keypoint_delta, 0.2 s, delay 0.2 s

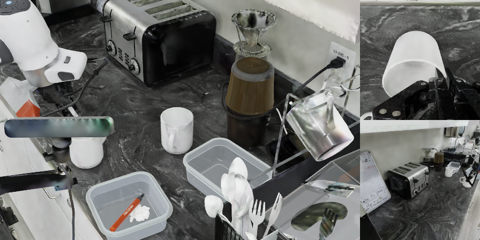R -240 687 902, 22 96 16, -58 0 81, 7. Camera 761, 0 59 80, 100 0 0

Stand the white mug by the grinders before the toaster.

R486473545496499506504499495
